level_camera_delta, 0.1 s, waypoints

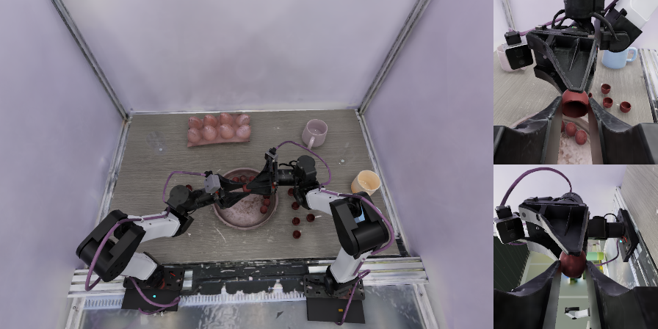R 15 786 374, -100 0 0, 0 100 0, 28. L -8 782 364, 95 -17 27, 27 0 -96, 28. Camera 1002, 0 86 50, 100 0 0

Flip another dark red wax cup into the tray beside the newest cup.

R506499501500500500494 L492500500500500500527
